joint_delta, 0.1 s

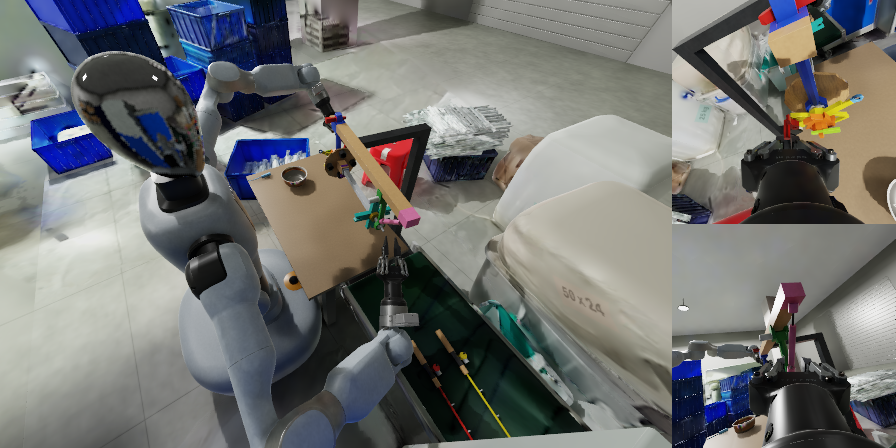R joints -60 12 -5 95 104 27 -63, 452 -245 668, 47 80 37, 88 -40 -26, 28. L joints 123 41 -69 -55 -69 -29 74, 614 306 651, 20 -66 -72, -92 12 -37, 12. Camera 75 -585 1304, 32 57 -76, 87 -49 0

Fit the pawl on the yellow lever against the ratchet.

L497500501492503503494488
